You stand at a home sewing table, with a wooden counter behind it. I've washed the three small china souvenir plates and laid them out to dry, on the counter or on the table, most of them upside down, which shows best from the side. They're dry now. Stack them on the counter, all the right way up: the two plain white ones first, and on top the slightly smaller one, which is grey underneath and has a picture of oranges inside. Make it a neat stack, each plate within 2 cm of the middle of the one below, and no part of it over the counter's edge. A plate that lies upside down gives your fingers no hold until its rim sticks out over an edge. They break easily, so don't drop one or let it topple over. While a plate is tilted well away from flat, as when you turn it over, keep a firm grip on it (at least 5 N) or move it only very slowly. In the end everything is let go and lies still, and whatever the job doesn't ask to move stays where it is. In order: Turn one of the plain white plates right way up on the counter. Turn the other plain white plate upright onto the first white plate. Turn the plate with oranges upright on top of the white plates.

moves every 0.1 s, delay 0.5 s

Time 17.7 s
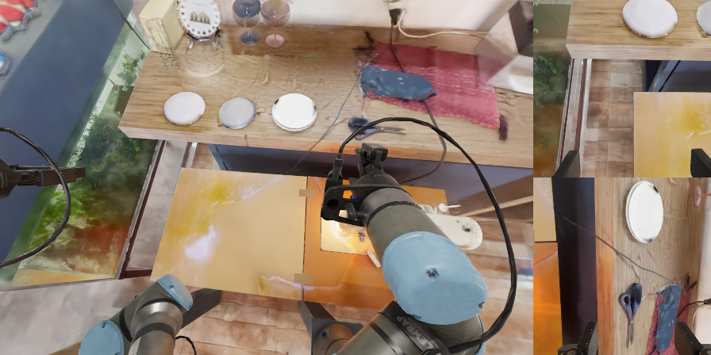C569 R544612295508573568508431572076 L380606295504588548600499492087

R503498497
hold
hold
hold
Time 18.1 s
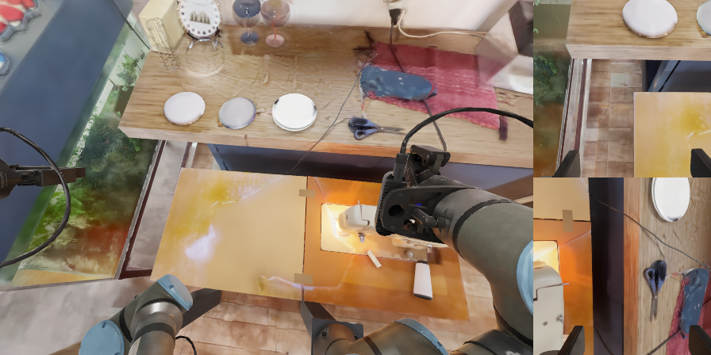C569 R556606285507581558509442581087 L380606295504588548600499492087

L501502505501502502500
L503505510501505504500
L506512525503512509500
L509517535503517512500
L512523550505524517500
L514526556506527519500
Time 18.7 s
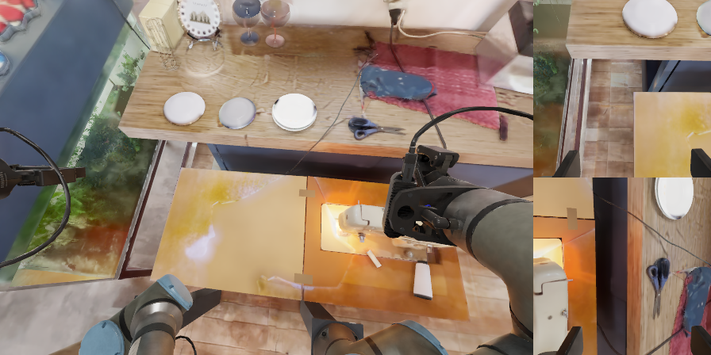C569 R556605285506582557509443581087 L380606295504587548600500492087

L516529561507530521500
L516529561507530521500
L516529561507530522500
L516529561507529522500
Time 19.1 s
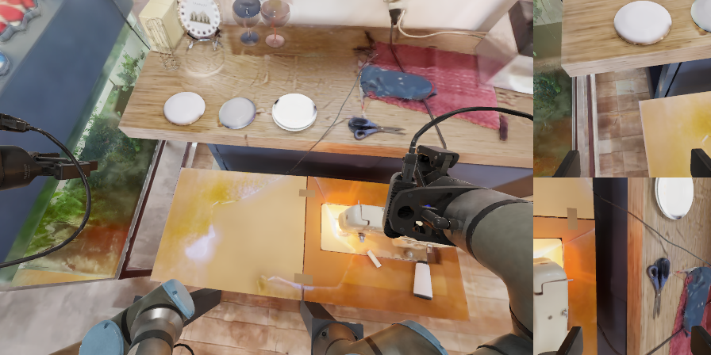C569 R556606285506582557509443581087 L383611306502586552595514474087

L516529561507529522500
L516529561506529521500
L516529561506530521500
L516528562507530521500
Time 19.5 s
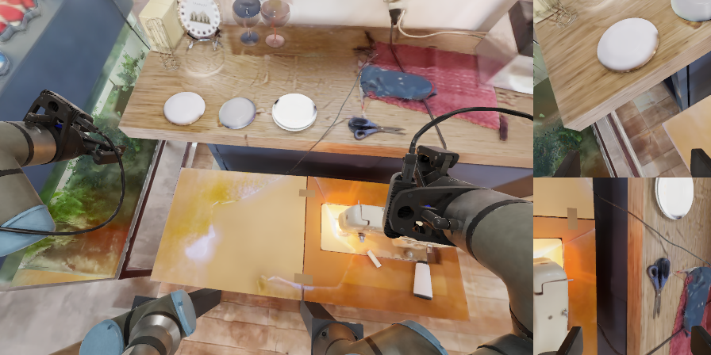C569 R556606285506582557509443581087 L389621329500581559572541444087

L514525555507527519500
L512521548506523517500
L509514532504515512500
L507510523502510508500
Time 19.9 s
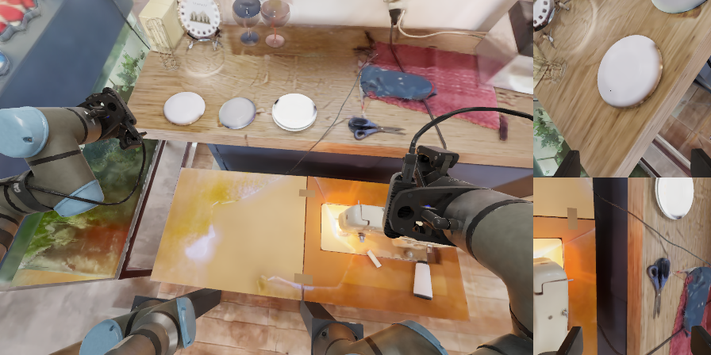C569 R556606285506582557509443581087 L394631351502575566534561429087

L503504510501504503500
L501502505
hold
hold
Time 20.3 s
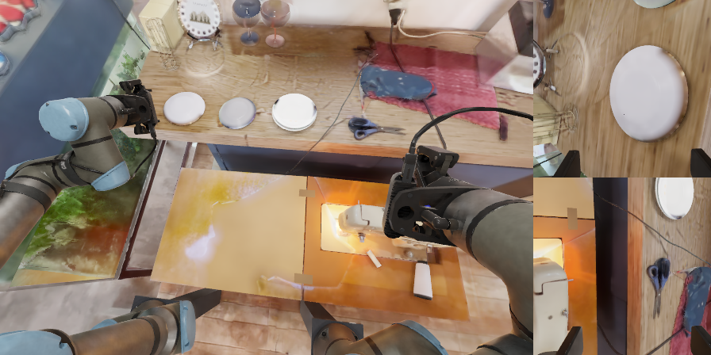C569 R556606285506582557509443581087 L399639369506571570497570429087

hold
L501502506
L502503513
L506506532
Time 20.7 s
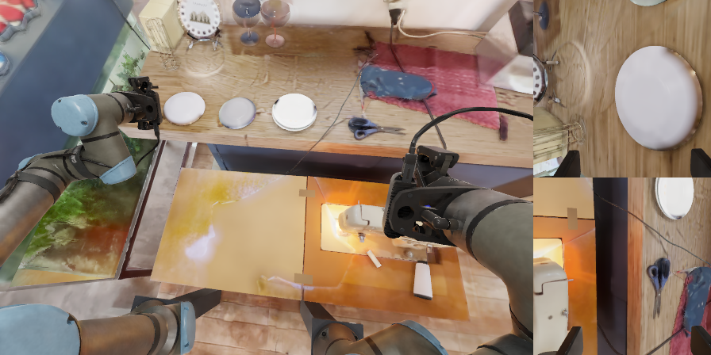C569 R556606285506582557509443581087 L400640371507571570493571430087

L508509545
L511512561
L511513567
L513515573
L513516573
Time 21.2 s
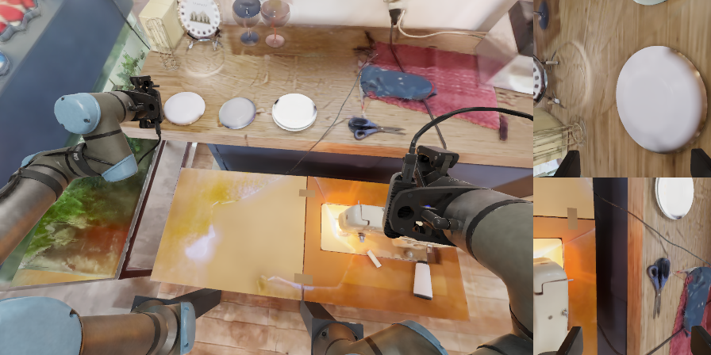C569 R556606285506582557509443581087 L400641376507571570493571430087

L512517566
L511518560
L508520544
L506522534
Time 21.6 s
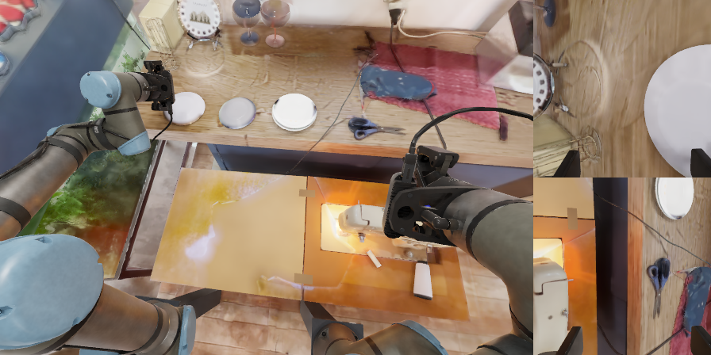C569 R556606285506582557509443581087 L404646399507571571493571430087

L503524517
L502524509
L499517490
L498511478
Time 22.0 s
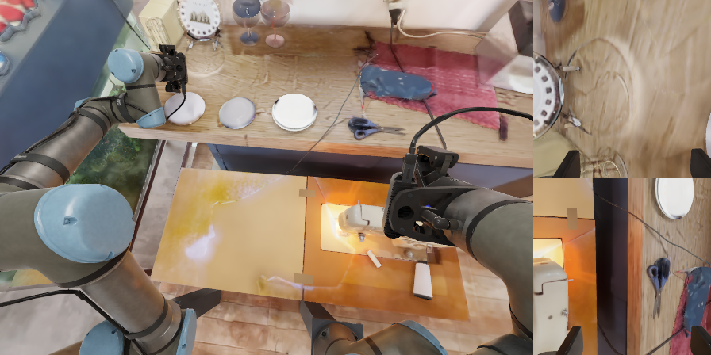C569 R556606285506582557509443581087 L409652421507571571493571430087

L496502466
L496496465
L496496463
L496498463
